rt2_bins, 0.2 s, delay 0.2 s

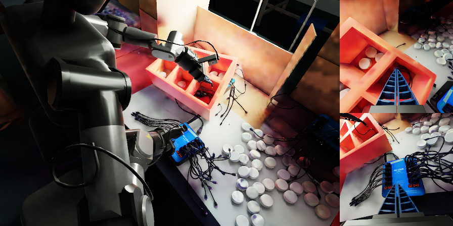R 221 -210 112, 69 14 -71, -11 -95 -29, 4. L 555 -87 181, 56 -44 -70, -62 -78 0, 2. Camera -67 -559 890, 38 48 -79, 79 -61 0

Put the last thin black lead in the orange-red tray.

0 128 128 128 128 128 128 243 127 129 117 128 128 128 255
